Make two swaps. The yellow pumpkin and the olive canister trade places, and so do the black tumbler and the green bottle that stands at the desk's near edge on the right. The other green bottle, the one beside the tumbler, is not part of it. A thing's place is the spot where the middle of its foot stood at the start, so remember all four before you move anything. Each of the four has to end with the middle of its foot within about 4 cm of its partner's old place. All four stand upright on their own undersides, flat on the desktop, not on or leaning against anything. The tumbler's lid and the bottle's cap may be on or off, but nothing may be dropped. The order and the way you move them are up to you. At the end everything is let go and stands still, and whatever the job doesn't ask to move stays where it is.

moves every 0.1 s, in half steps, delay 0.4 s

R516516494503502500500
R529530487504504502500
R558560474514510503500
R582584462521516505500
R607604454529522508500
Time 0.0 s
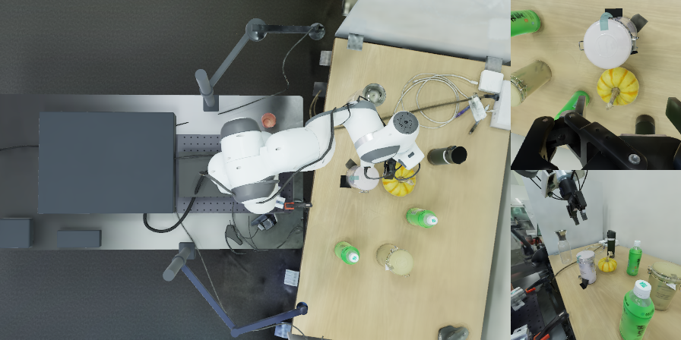C588 R628927265511595472511527596088e511823263

R622616453535526511500
R629620454536524513500
R632620457535522511500
R620604465528516510500
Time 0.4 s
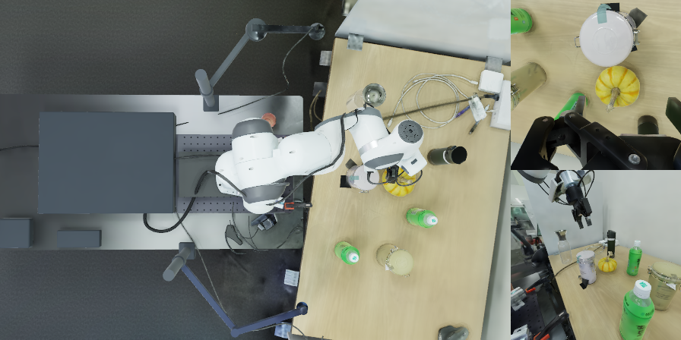C588 R635937260509597478516520597088e522822261

R606588470522512507500
R576554485514506503500
R551526494508502500500
R531504501
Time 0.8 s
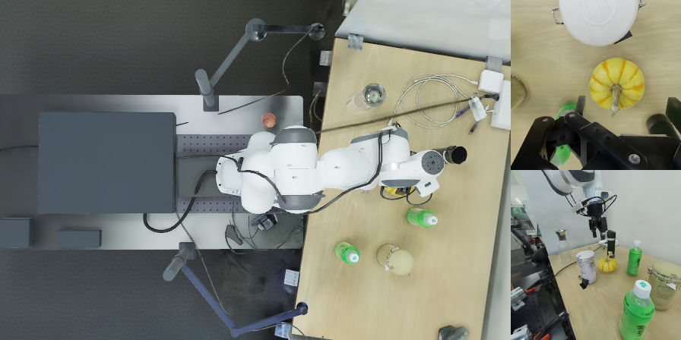C588 R650954253501600494528506596088e545825257

R520492504
R514490503
R511492503
R508494503
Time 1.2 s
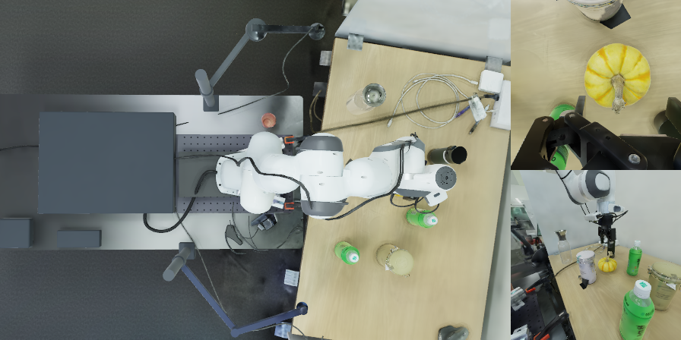C588 R657962251499600498531502595088e558830254

R506498500
hold
hold
hold
